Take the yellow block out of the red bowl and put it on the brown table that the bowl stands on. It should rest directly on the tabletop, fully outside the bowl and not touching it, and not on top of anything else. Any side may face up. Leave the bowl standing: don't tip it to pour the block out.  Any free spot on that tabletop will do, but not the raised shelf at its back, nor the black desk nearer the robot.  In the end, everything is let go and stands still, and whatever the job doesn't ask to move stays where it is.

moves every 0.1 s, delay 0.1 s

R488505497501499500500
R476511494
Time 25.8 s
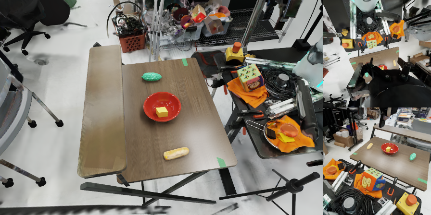C554 R586588392496598483498483402088e707501411

R453521488503497500491
R434529482504496499491
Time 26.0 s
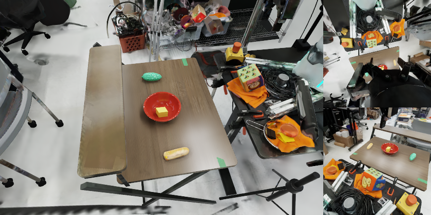C554 R583590391495598483498483401086e702499411

R420536478504495498489
R412541476504495496500
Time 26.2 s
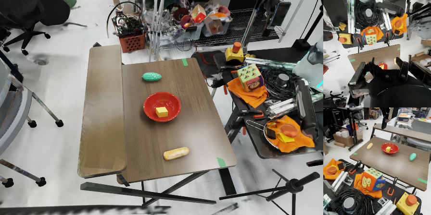C554 R574594389494599486500486401078e691494410

R409545476504495496491
R408547475503495496495
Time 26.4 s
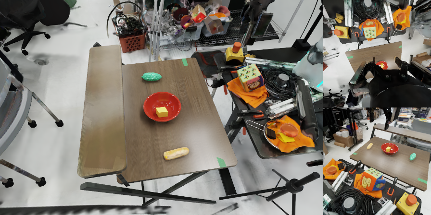C554 R562600386495599488502488401073e675490408

R408550476503495497491
R409551476503495497495
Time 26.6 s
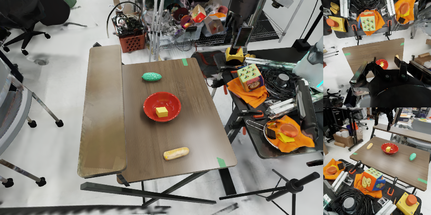C554 R551607383497599490503490401069e659489405

R411553477504494498490
R412555478504494499495
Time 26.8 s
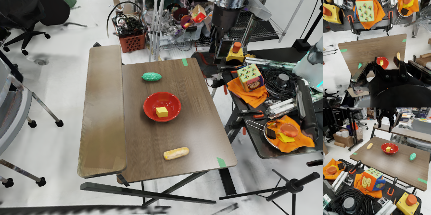C554 R539614379498600491504491401064e643491402

R415559480505494499490
R417562481505494499495
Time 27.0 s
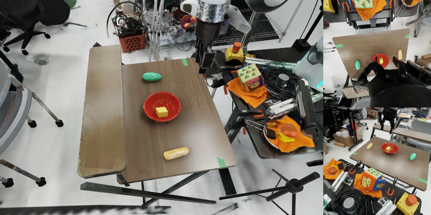C554 R528622376499600492507492401058e630496399

R422566483505494500495
R426569483505495500500
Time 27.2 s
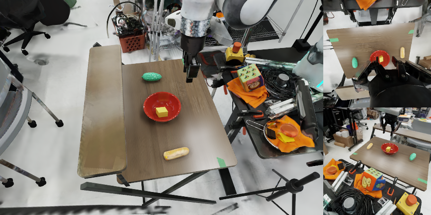C554 R519631374500600494510494401054e618502396

R438566486504496500500
R447560489504496500500
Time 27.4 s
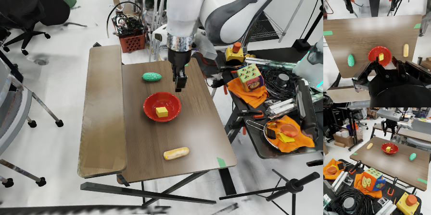C554 R511641372501600496512496401053e608510394

R460546493504497501500
R469533496504497502500
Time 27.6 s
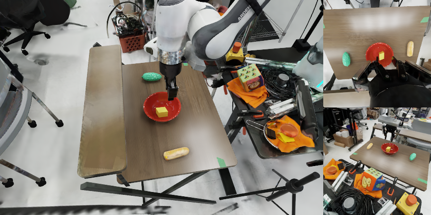C554 R506649370502600497513497401053e602517392

R478517498503498502500
R485506500503498502500
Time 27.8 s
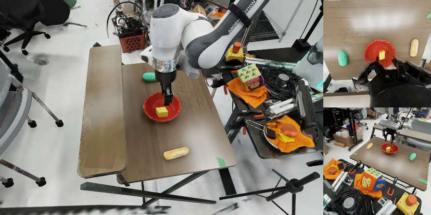C554 R503654370502600498514498401053e599521391

R489500501503499502500
R491498502
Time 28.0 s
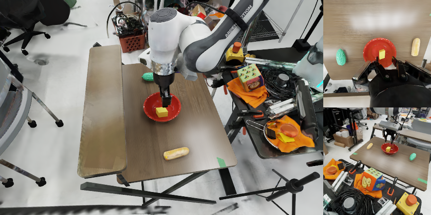C554 R502654369501600498515498401053e598522391

R493498503
R494499503
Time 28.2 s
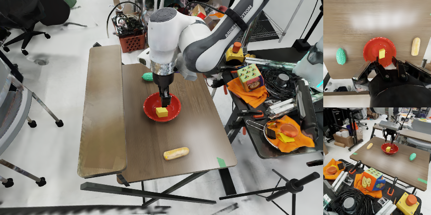C554 R501654369501600499515499401053e598523390

R495500502
R497501501
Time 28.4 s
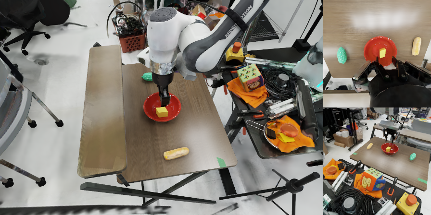C554 R501653370500600500516500401053e598523390

hold
hold
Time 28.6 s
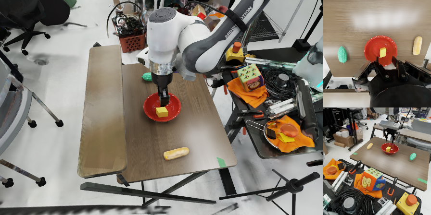C554 R500654370500600500515500401053e598523390

hold
hold
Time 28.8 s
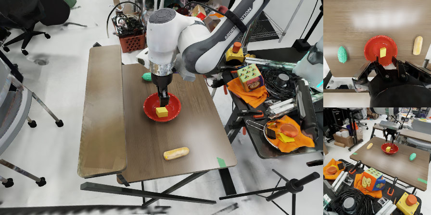C554 R500654370500600501515501401053e597523390

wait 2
R500510500
R498522499
R497536499
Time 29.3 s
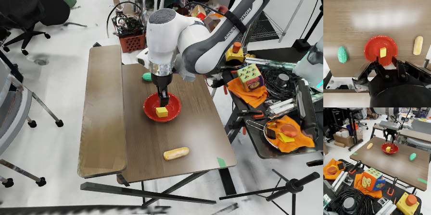C554 R500655370500600501515501401053e597524389

R495546499
R494547498
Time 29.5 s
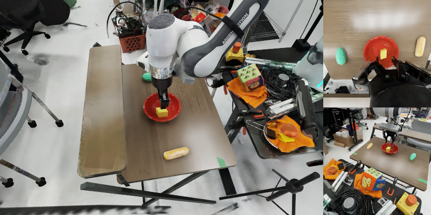C554 R501661370501600501515501401053e595527389

R494545498
R493536498
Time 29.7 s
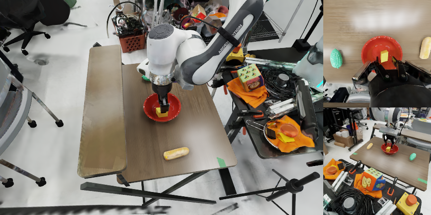C554 R501668370501600501515501401053e593532388

R493529498
R493519498
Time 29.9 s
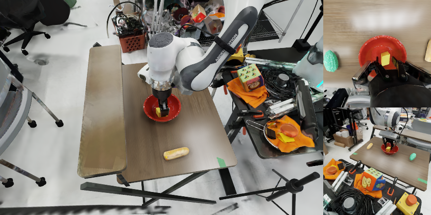C554 R501673370501600501515501401053e591535388

R494513498
R494507498
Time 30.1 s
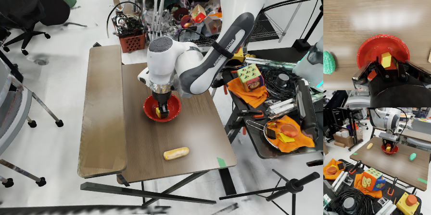C554 R500676370501600502516501401053e590537388

R495504498
R496502498498500501460
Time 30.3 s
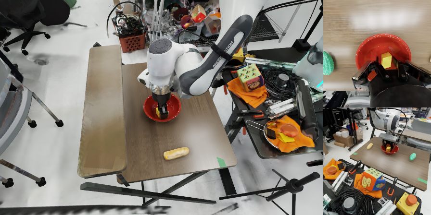C554 R500676370501600502516501401053e590538388

R496502499498500501460
R497502499498500501460
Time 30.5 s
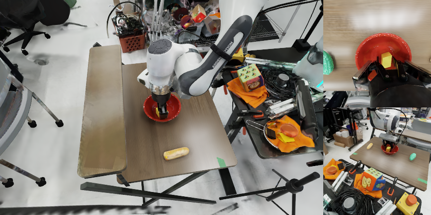C554 R500676370501600501516501401041e590538388

R498501499498500501460
R498501499498500501469
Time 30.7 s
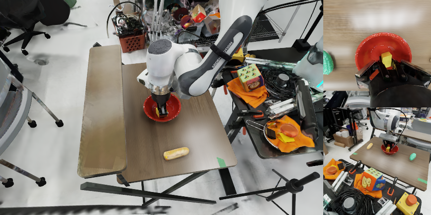C554 R499677370501600501516501401027e590538388

R499501499499500501474
R502491499499500500474
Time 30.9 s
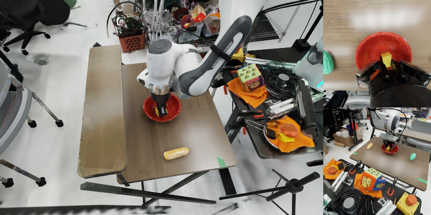C554 R499677370500600501515501401027e590538388

R505481499499500500474
R509463500
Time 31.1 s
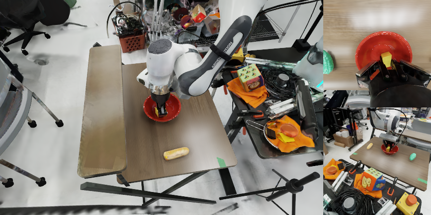C554 R499676370500600501515501401027e590538388

R513446500
R520443501
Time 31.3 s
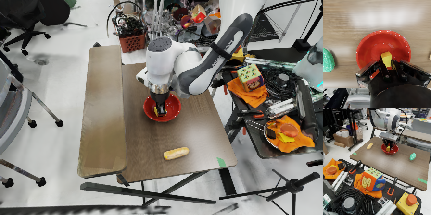C554 R497672370498600501515501401027e591535388

R527447502
R528463503500500497490
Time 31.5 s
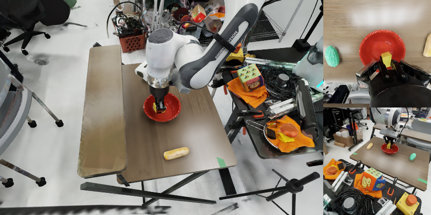C554 R497664370497600500515501401027e593531389

R526477503500500496490
R523488502500500496490
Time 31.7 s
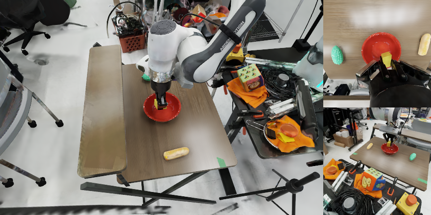C554 R499661370497600500515501401027e595527389

R520493502500500496490
R517493501500500497490
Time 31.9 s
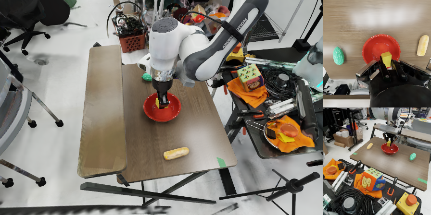C554 R500661370497600500515501401027e596526389

R515492501500500497490
R512491501
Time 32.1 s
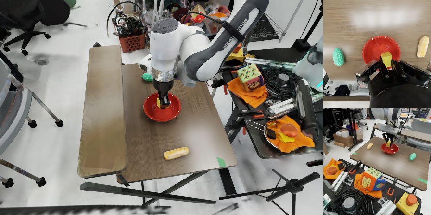C554 R502661370498600500515500401027e596526389

R509492500
R505495500
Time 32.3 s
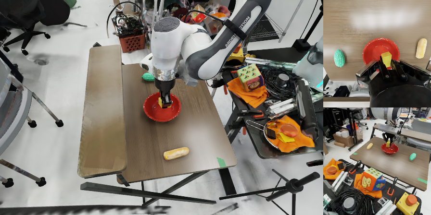C554 R503659370500600500515500401027e597524390

R502498500
hold
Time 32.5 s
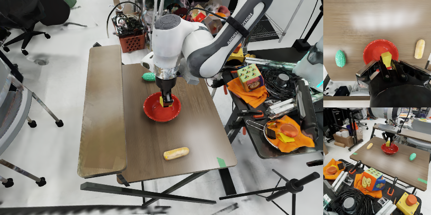C554 R504658370500600500515500401027e598523390

R499503500
R498503500
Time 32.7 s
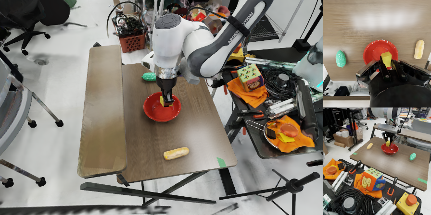C554 R504658370500600500515500401027e598523390

R498502499
R497502499
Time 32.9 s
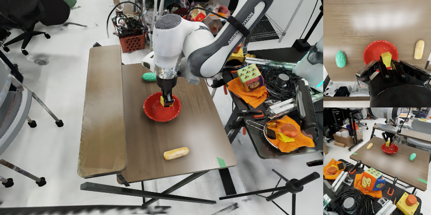C554 R505658370500600500515500401027e598523390

R497502500
R497502500
R497502500
R497502500
R506501505
R514499511
R531497522
R545494531
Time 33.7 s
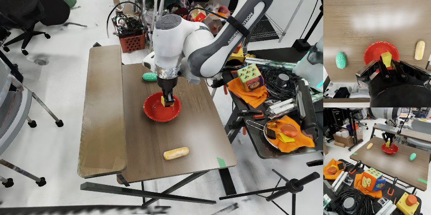C554 R507660372501600500515500401027e598522391

R556490537
R564488540
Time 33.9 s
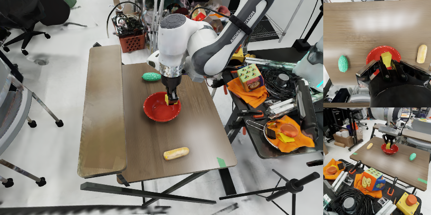C554 R513660377502600500515500401027e600519392

R565490539
R564494538
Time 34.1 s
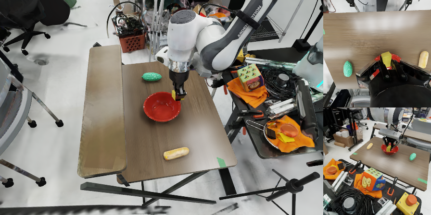C554 R521660383502600500515500401027e604515395

R555506532
R546516526
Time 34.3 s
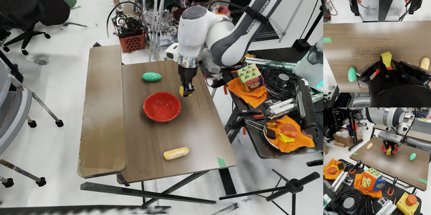C554 R529661388502600500515500401027e606512397

R531525517
R519530510
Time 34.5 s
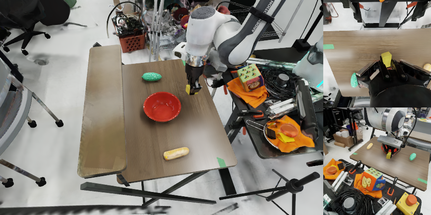C554 R535665391502600500514500401027e607511398

R508531504
R502532501
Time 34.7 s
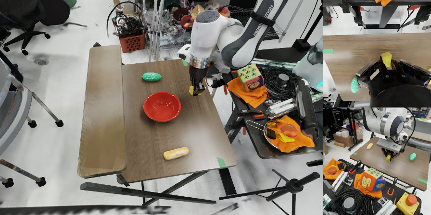C554 R538669392502600500514500401027e605513398

R499528500
R496524500
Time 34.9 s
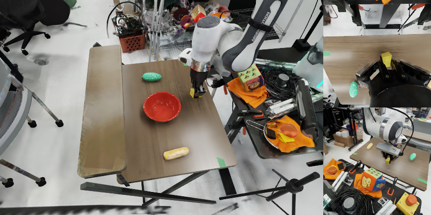C554 R539673393502600500515500401027e603515398

R493517499
R492512499
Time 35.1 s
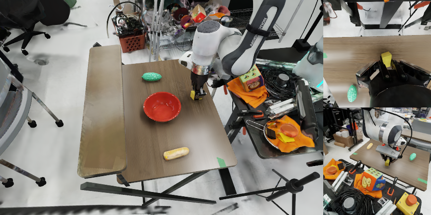C554 R539676393502600501515500401027e601517398

R492507499
R493504499
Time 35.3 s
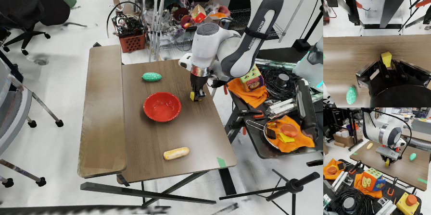C554 R539678393502600501515500401027e600518397

R494502499
R494502499
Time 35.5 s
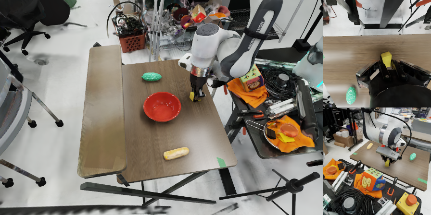C554 R538678393502600501515500401027e600518397

R496502499
R497502499
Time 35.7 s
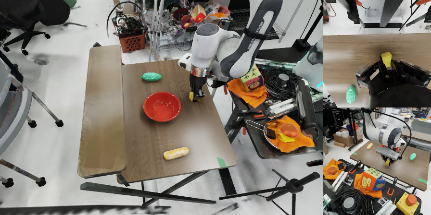C554 R538678393501600500515500401027e600518398

R499502500
R500502500
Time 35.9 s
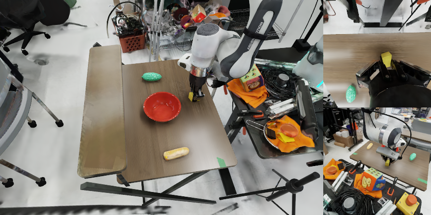C554 R537678392500600500515500401027e600518398

R500502500
R500502500
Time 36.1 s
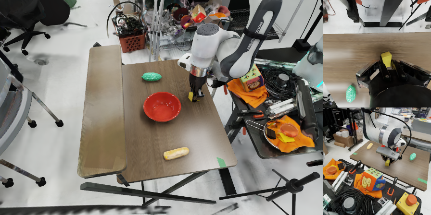C554 R537678392500600500515500401027e600519398

R500502500
R500502500
R500502500
R500502500
R500502500
R500502500
R501501500500500500529
R501501500500500500529
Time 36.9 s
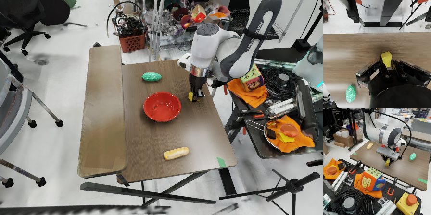C554 R537678392500600500515500401027e600519398

R501499500500500500529
R500495500500500500520
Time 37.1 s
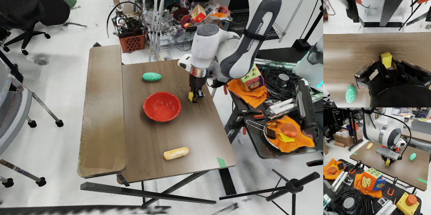C554 R537679392500600500515500401044e599519398

R499480501500500500512
R499466501
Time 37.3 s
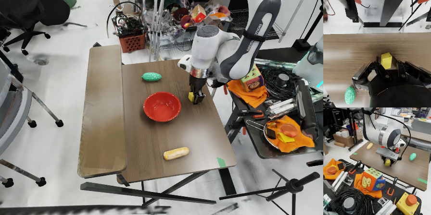C554 R537679392500600500515500401056e599519398

R500448501500500500533
R503432501500500499533
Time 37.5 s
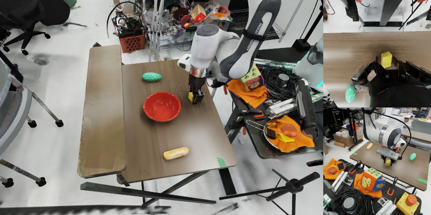C554 R535676392498600500515500401056e601518398

R508429502500500498533
R513431502501500498525
